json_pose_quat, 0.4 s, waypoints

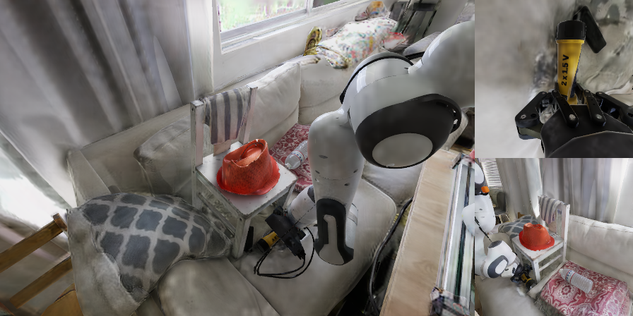R 461 91 69, 31 -7 -95, 93 -19 32, 41. Camera 272 534 900, 48 -54 -69, -78 -62 -6
{"arm": {"position": [0.461, 0.091, 0.069], "rotation": [0.127, 0.766, 0.622, 0.100], "gripper": 0.041}}

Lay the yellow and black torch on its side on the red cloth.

{"arm": {"position": [0.408, 0.092, 0.156], "rotation": [0.105, 0.766, 0.630, 0.074], "gripper": 0.001}}
